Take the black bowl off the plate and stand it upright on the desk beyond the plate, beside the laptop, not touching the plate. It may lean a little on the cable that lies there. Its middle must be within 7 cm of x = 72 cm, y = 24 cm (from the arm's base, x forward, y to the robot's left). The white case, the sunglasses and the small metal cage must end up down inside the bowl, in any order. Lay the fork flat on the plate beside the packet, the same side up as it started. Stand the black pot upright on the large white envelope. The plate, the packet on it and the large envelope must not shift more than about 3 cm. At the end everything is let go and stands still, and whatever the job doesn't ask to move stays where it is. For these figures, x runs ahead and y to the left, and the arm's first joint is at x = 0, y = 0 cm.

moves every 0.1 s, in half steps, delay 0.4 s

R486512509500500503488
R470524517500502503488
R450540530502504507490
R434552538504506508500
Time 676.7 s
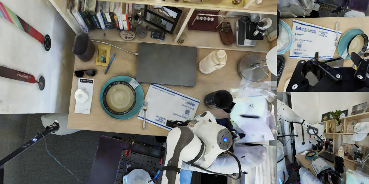C584 R542761238470595509406469510088e503657134

R432556541502506507500
R430558540502508507500
R429558542501508508500
R428560543503508510500
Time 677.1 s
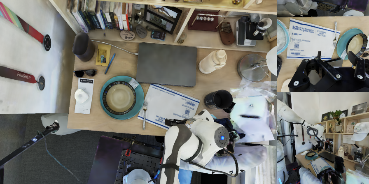C584 R538764240468594510406467510076e504656136

R446546532502508507500
R448548533502508507500
R444548535502508507500
R435554541504506508500
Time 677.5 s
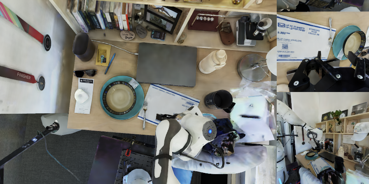C584 R528772245464593511408463511076e505656141

R447546531504504505500
R447550531504504505500
R446552532504504505500
R439558539505504506500
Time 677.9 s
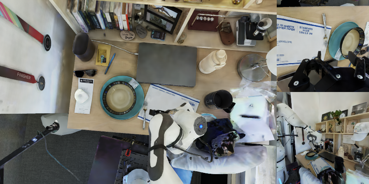C584 R519779250461591513410459515076e506655148

R451548529505502504500
R454554528505502504500
R458552526504504505500
R460548527504504505500
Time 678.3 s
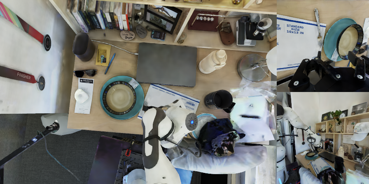C584 R510785255458589514412456516076e505655156

R465544527
R474536525
R480530523504502501500
R483526520
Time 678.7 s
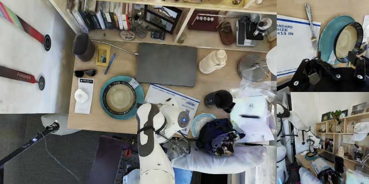C584 R502793258455588516414452517076e504656164

R487522518
R488520516
R489518514503502500500
R489516514
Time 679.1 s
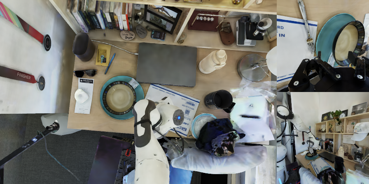C584 R498798260453587517415451518076e502658170

R488516513504502501500
R490514513
R494510511
R498506509
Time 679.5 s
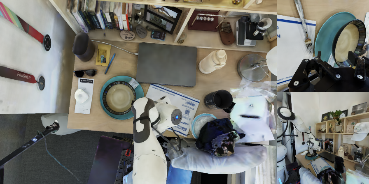C584 R496801262453586517415450519076e501658173

R501504508
R501502508
R501502508
R500502507
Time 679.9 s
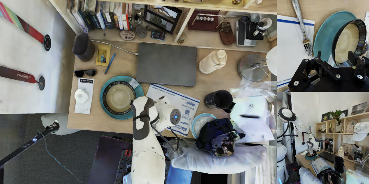C584 R494802262452586518416449519076e500659175

R499502504
hold
hold
hold
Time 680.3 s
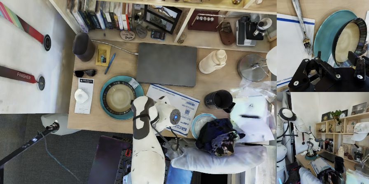C584 R495803263452586519416449518076e500659176

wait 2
R484524505495500496460
R467548511492500494460
R456566515489500492460
R467556511490500493460
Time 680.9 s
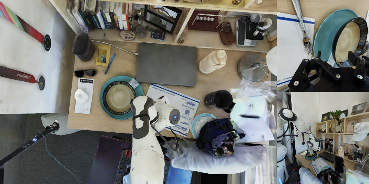C584 R494803263453586519416450518076e500660177

R486536509494502495460
R500514507496504499460
R506500505497504500465
R505494504499504502474
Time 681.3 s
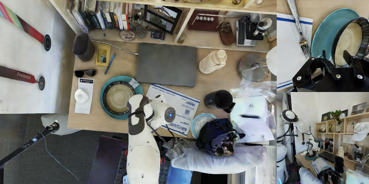C584 R490808264455588517414452518049e498661180

R506494502499504502484
R503494500499504502492
R503494500499504502492
R503474502499504502492
